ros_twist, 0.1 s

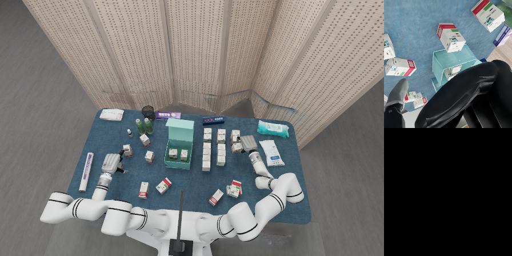R 483 -299 157, 10 51 -85, 94 24 26, 37, tips -20 97 123, -32 132 134, -30 88 80, -45 93 66, -61 88 57. L 314 353 213, 40 -58 -70, 90 11 42, 105, tips -1 57 145, 7 161 142, 18 90 83, 33 90 74, 51 91 69. Camera -86 -44 1317, 50 4 -86, 7 -100 0

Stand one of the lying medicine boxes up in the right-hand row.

right_twist: {linear: {x: 0.043, y: -0.030, z: -0.153}, angular: {x: 0.03, y: -0.11, z: -0.63}}
right_gripper: {position: 0.020}
right_thumb: {thumb_x: 0.000, thumb_y: 0.000, thumb_z: 0.000}
right_index: {index_x: 0.000, index_y: 0.000, index_z: 0.000}
right_middle: {middle_x: 0.000, middle_y: 0.000, middle_z: 0.000}
right_ring: {ring_x: 0.000, ring_y: 0.000, ring_z: 0.000}
right_little: {little_x: 0.000, little_y: 0.000, little_z: 0.000}
left_twist: {linear: {x: 0.000, y: 0.000, z: 0.000}, angular: {x: 0.00, y: 0.00, z: 0.00}}
left_gripper: {position: 0.105}
left_thumb: {thumb_x: 0.000, thumb_y: 0.000, thumb_z: 0.000}
left_index: {index_x: 0.000, index_y: 0.000, index_z: 0.000}
left_middle: {middle_x: 0.000, middle_y: 0.000, middle_z: 0.000}
left_ring: {ring_x: 0.000, ring_y: 0.000, ring_z: 0.000}
left_little: {little_x: 0.000, little_y: 0.000, little_z: 0.000}
